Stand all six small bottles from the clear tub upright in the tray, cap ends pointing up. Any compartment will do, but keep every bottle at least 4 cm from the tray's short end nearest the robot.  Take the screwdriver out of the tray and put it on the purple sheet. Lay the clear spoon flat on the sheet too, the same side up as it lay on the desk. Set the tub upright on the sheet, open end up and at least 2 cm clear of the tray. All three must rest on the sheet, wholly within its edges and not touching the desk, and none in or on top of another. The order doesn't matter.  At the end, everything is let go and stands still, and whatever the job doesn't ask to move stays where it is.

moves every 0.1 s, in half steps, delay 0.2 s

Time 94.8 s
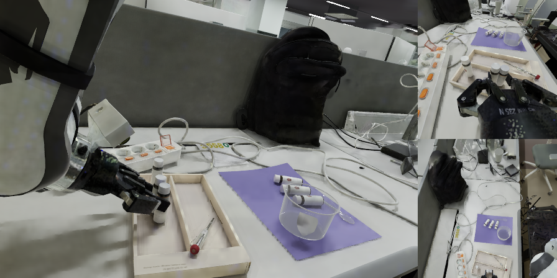C521 R492578359573552545554497416045e515450298

R490502522509498499490
R490502522509498499490
R490502522509498499490
R490502522507498498490
R494502517505498498490
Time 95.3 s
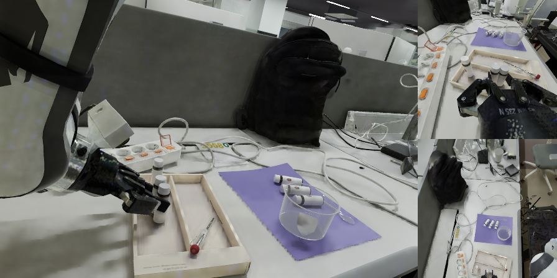C521 R492578359573552545553498416045e515451298

R494504515
R495504513
R498504512
R499504508
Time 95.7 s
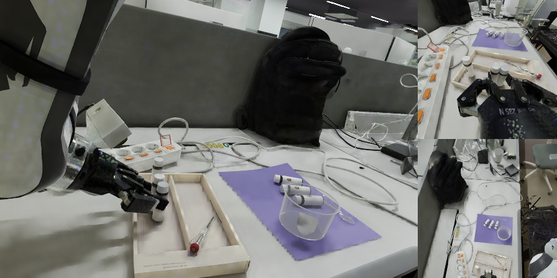C521 R492578360573551546554499416045e514452298

R500504506
R500504504
R500504504
R500504504
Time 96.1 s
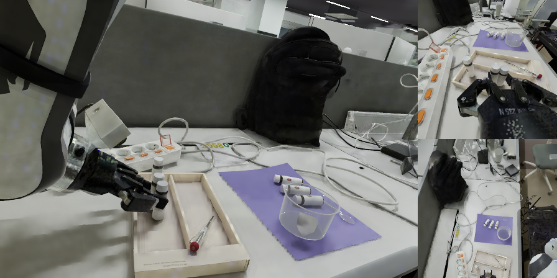C521 R491578361573550546554499416045e514453298

R500504504502500501519
R499504504502500501519
R499504502502500501519
R500502500500500500513
R500498496
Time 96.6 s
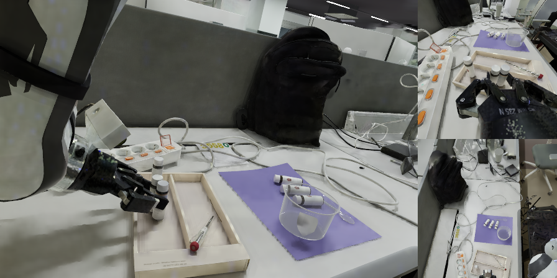C521 R491578362573549547554500416056e514453298

R500492496
R500492496
R500492496
R500492494
R502492494
R502492494
R504494495
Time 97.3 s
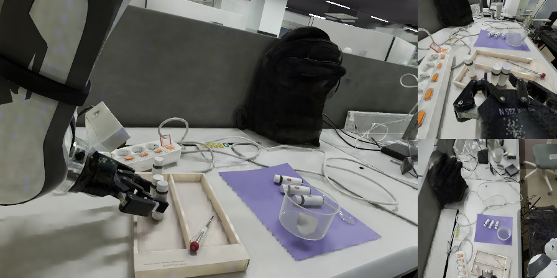C521 R491579362573549547554500416064e514454299

R506496496
R506498496
R506498496
R506500496
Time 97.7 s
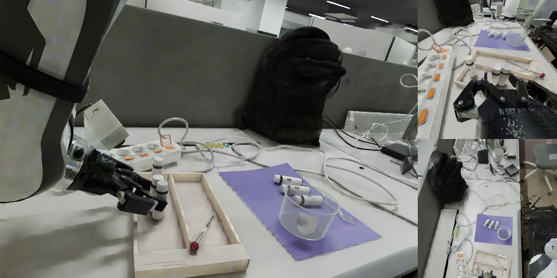C521 R491578362573550547554501416064e514454298

R503500497
hold
hold
hold
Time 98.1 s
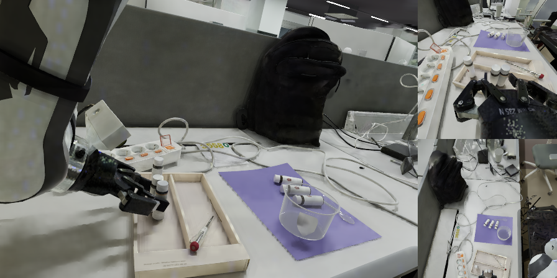C521 R491578362573549547554500416064e514453298

R495466496
R492430493
R492402493
R497384490
R528410506497508503500
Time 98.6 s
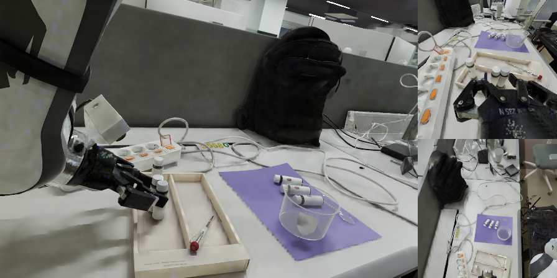C521 R490574362573550548555500416064e515451298

R558444523496512505500
R564476528497514503500
R577502541496516505500
R577518545497516508500
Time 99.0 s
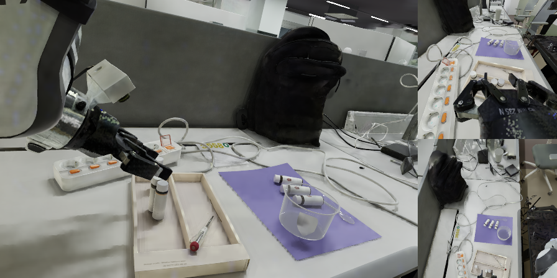C521 R492561363573551546553501415064e520441297

R580524549497518509500
R557518536497514508500
R557516536499514508500
R556514538499514508500
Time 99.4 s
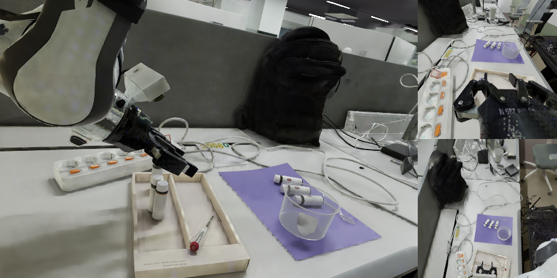C521 R504562370575553539546500411064e524438301

R567518544498518510500
R551514536499514508500
R556516540499516508500
R560516541499516508500
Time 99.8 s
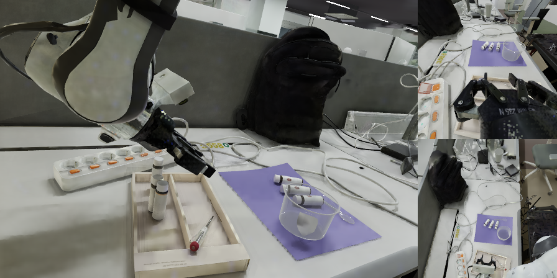C521 R513564375577555534540500408064e526438305

R566518546499518508500
R551514536500514506500
R553516541500514506500
R557516542500514506500
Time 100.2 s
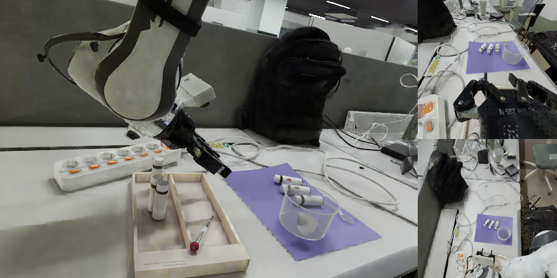C521 R523566381578557528533501406064e529437309

R565520549498516506500
R551518540498514506500
R554522543498514506500
R557524547498516506500
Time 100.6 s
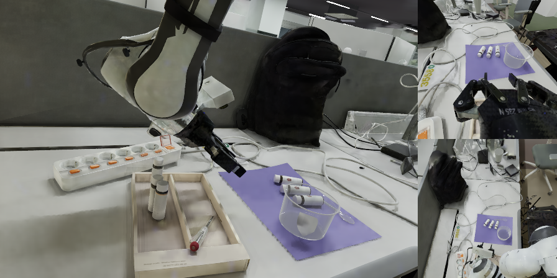C521 R532567387578558522526502403064e532437313

R566528552499518504500
R548528543499514504500
R550530550499514502500
R552530555497514501500
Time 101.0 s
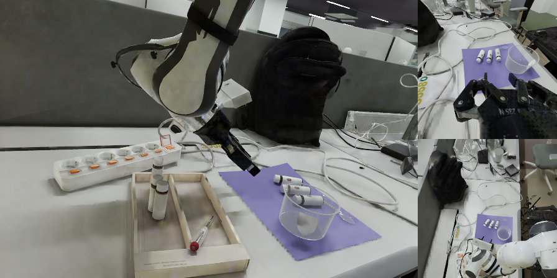C521 R542568392578560516518502402064e535437317

R559532564497516501500
R543530556499512502500
R548532560499514502500
R552532562500514500500
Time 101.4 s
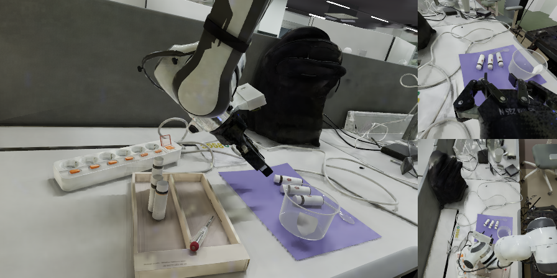C521 R551570397579561509511501401064e538439322

R556532563500516500500
R545532557500512500500
R540530553498512499500
R533530548498510499500
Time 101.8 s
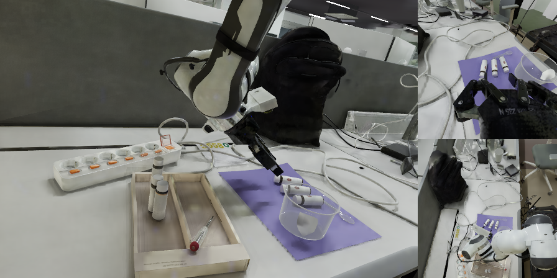C521 R560572403579561503504501400064e540442326

R528526545500510500500
R525524541501508498500
R523522536499508497500
R518520532499506497500
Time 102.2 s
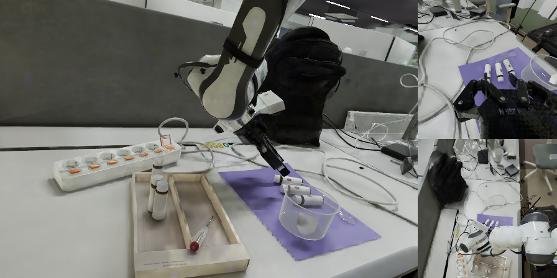C521 R566574408579562499499500400064e542446330

R515520529499506497500
R514518526499506497500
R514516526499506497500
R516516527499506497500
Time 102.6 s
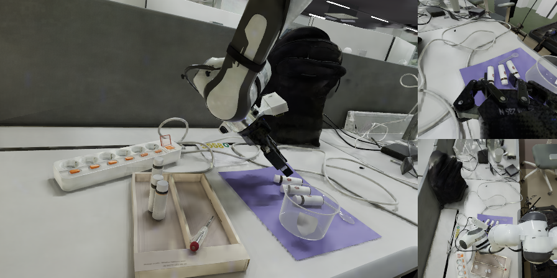C521 R569575411579562497496501400064e543448332

R511514523
R508512518
R503512514
R501510513
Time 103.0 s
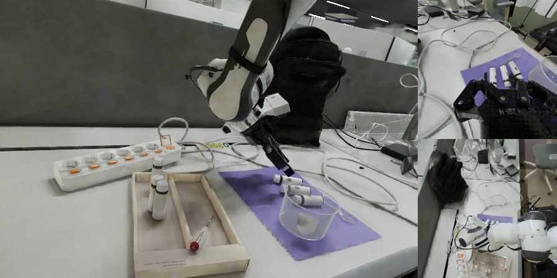C521 R571576412578562496495501400064e544449333

R500510513
R500510513
R500510513
R500508511
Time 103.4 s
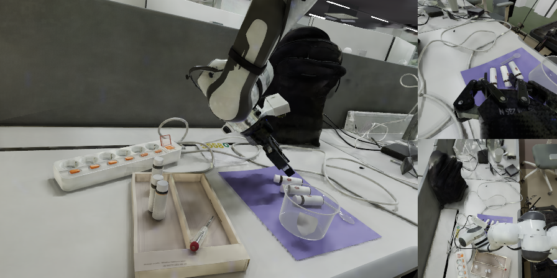C521 R571576413579562496494500400064e544450334

R502506507
hold
hold
R499496497
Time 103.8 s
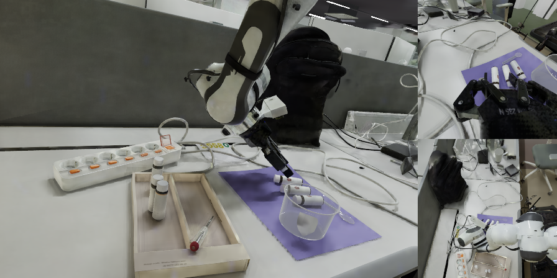C521 R571577414579561495494500400064e543453335

R499496497
R499496497
R500496496
R500496496
R500496496
R500496496
R500496496
R500496496
R500496496
R500498496
R500498496
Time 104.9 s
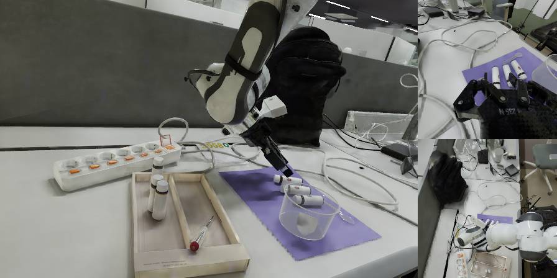C521 R571577415579561495493500400064e544453335

R500500496
R500500496
hold
hold
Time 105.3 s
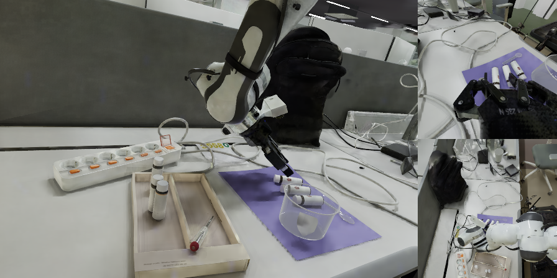C521 R571577414579561495493500400064e544452335

hold
hold
hold
R503510503500498500478
R506520502500498500478
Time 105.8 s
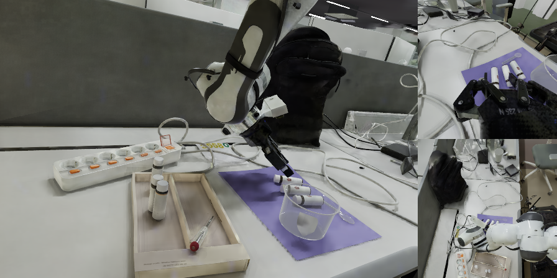C521 R571577414579561495493500400064e544452335

R505530504500498500481
R504536506500498500491
R503540510
R502542511
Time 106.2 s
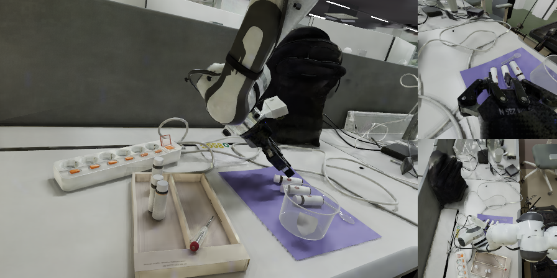C521 R571578413579561494493499400042e544452335

R501542515
R500542517
R498542518
R497538520
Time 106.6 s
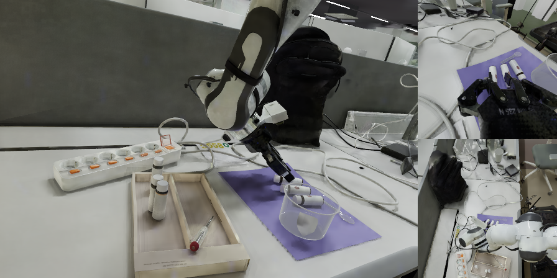C521 R572581412580560494494498400042e543454336

R497532520
R497530520
R498528518
R498528518
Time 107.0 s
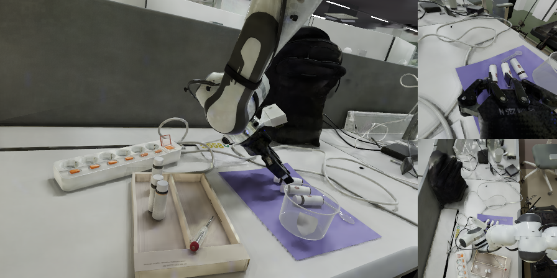C521 R572582412580560494494498400042e543455336

R498526518
R500524517
R500520511
R502514505
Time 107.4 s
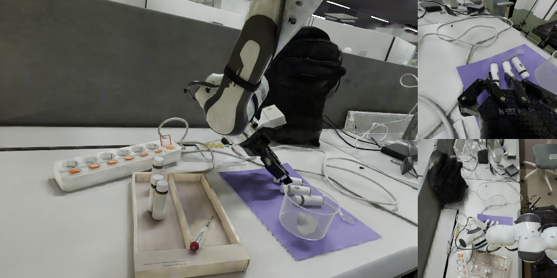C521 R572584413579561495495498400042e543456336

R501504503
hold
R499498502500498500460
R499498502500498500460
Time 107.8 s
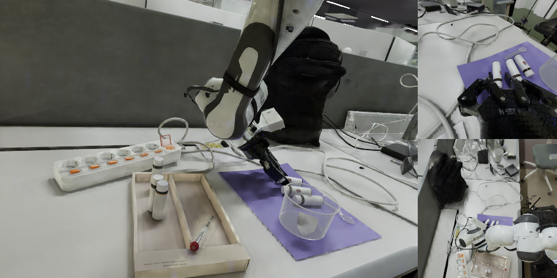C521 R572586414579561495494500400042e543459337

R499498502500498500461
R501498498500498500471
R501498498500498500478
R501498498500498500478
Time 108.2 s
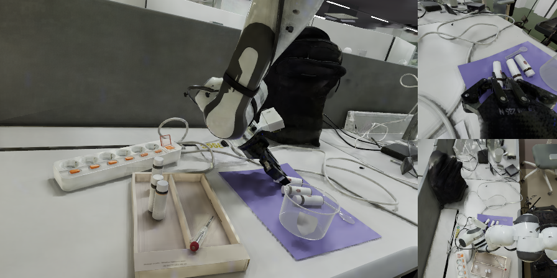C521 R572586415579561495494500400023e543459337

R501498498500498500478
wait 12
R501468498
R501440498
R493420495499500504490
R488404491497500508490
R469412480492498521490
R452430468488498534490
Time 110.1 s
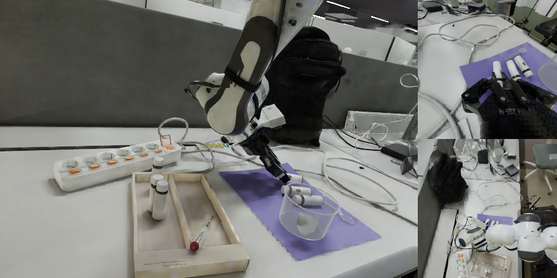C521 R571583415578562496495501400023e544455336

R436450455485496546490
R431460451483498551490
R431464449483496553490
R431466449483496553490
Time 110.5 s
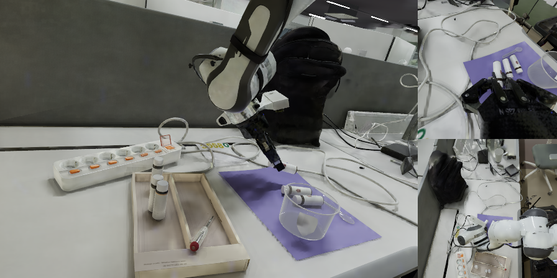C521 R563575414568573497498497400023e547445333

R431466451484496554490
R430468453486494555490
R430468453486494555490
R430468453486492555490
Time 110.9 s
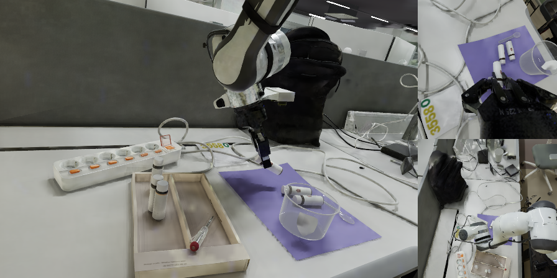C521 R551573408547588493503490401023e555436330

R430466453488492555490
R431466456488492555490
R430468457490492556490
R430468459493492555490
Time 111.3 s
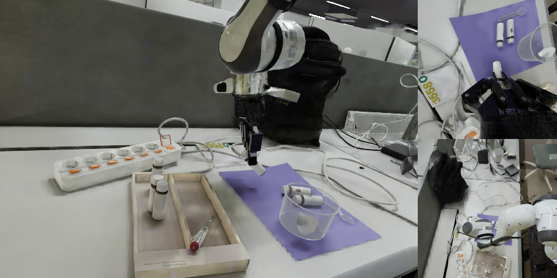C521 R540571403522597490510487401023e562429328

R430470459493490555490
R430470459495490556490
R429470461495490554490
R430470464497490554490
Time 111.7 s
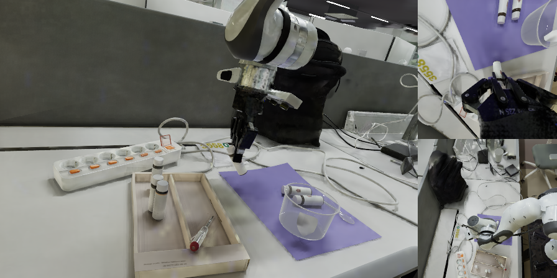C521 R528569398495599486517487402023e569426327

R430470464497490554490
R428470465499490555490
R429474467499490555490
R427480471500492553490
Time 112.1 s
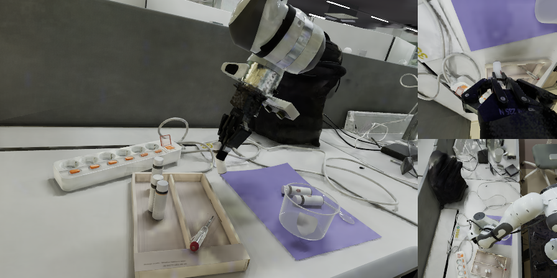C521 R517566393469594484524491403023e576425328

R437502479501494545490
R447522487501494537490
R462540494500496523490
R470544500500498517490
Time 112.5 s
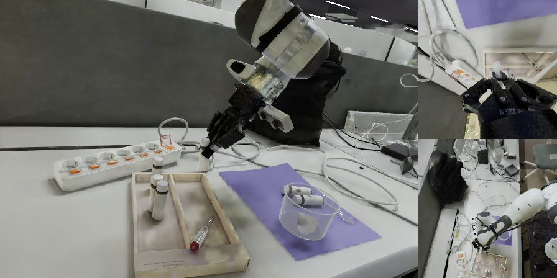C521 R508564388450585482529497404023e583426329

R476540506500500513490
R479522511500500511490
R479514516498500510490
R480510518499500508490
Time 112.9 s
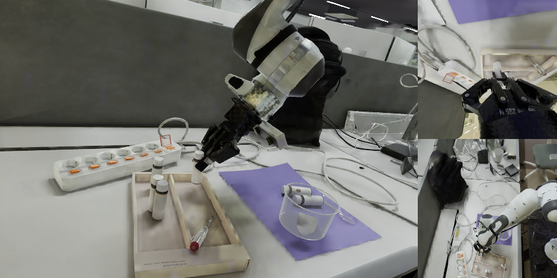C521 R506571385446582482531499405023e585431334

R482504519501500509490
R485508518501500509490
R486510516499500508490
R486508514499500508490
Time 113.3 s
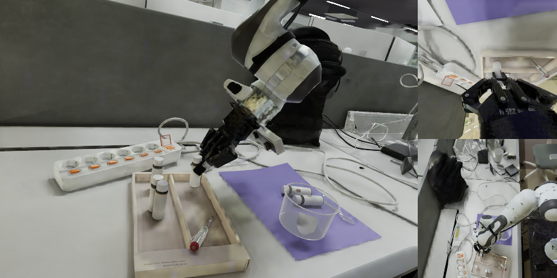C521 R505574385445582482530499405023e585433336

R486510514500500506490
R487512517500500506490
R488510515500500506490
R487506517500498506490
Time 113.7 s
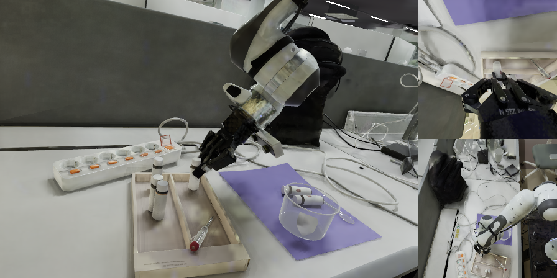C521 R505575385445581482530499405023e586435337

R488502515500498506490
R488500515500498506490
R490500516
R490498516
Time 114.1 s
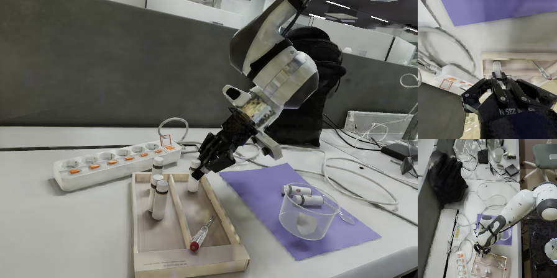C521 R505577385445581482530499405023e586436338

R491500512
R492500505
R494498500
R496498499
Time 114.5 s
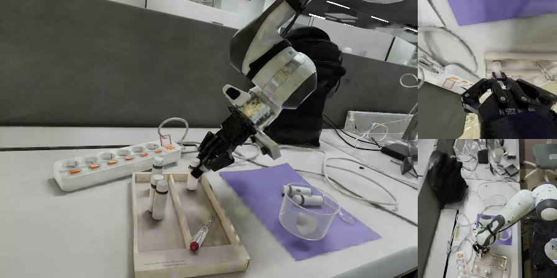C521 R504577387443580482530501405023e586437339

hold
hold
R503498497
R503498497
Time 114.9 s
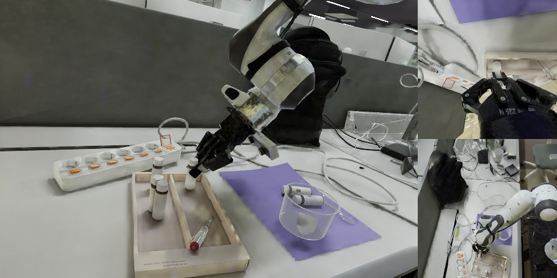C521 R503577388442580481531500405023e585437339

hold
hold
hold
hold
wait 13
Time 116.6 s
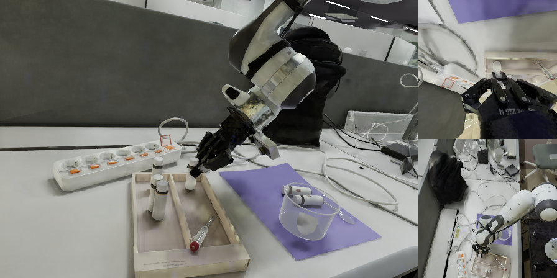C521 R504576387443580481531500405023e585437339

hold
R499502502500502500516
R497502501500502500516
R497502501500500500516
R497502501500500500509
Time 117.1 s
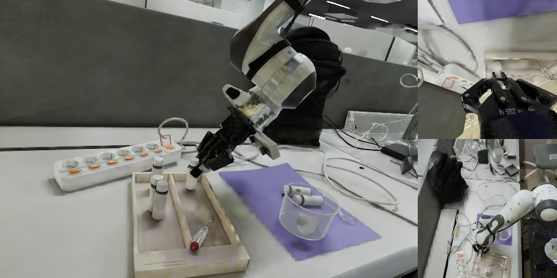C521 R504576387443580481531500405026e585437339

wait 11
R503464503
R508426503
R517396506501500498500
R528376504500500496500
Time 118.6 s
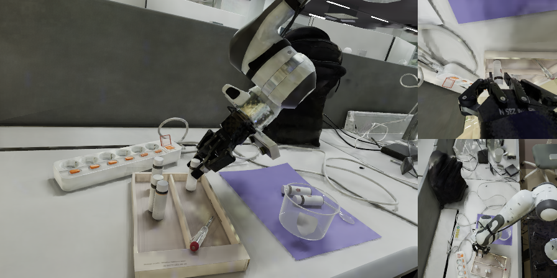C521 R503575387442580481531500405039e585435338

R555406501501502479500
R578444497502504465500
R596484495503504452500
R604510496504504444500
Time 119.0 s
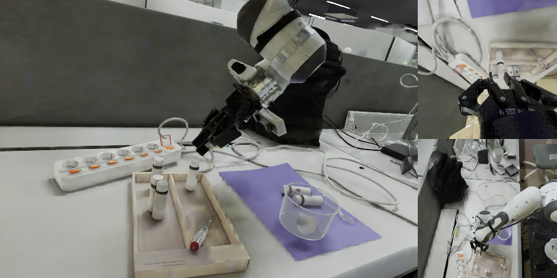C521 R506562391444581483530501405039e584428331

R604520500504506442500
R605520504507508441500
R604520508509508441500
R604518513509508441500
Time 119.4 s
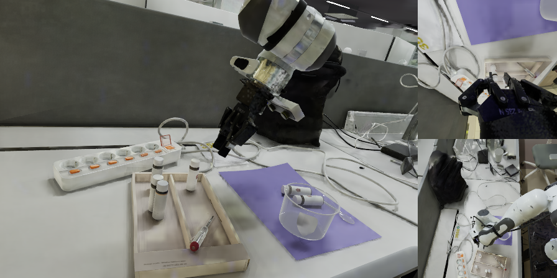C521 R519563392467593486528495404039e579422325

R603518514511508442500
R603518514511508442500
R601516514511510442500
R601516514511510442500
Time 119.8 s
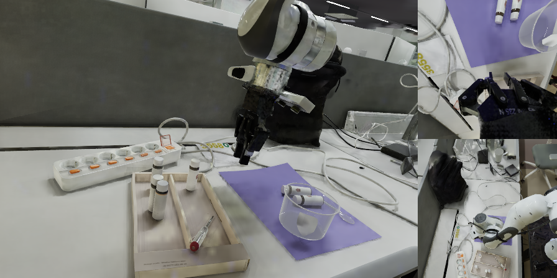C521 R533567394494599491523492403039e572422323

R600518518512510443500
R599522521512508443500
R599526526512508443500
R598530530512508443500
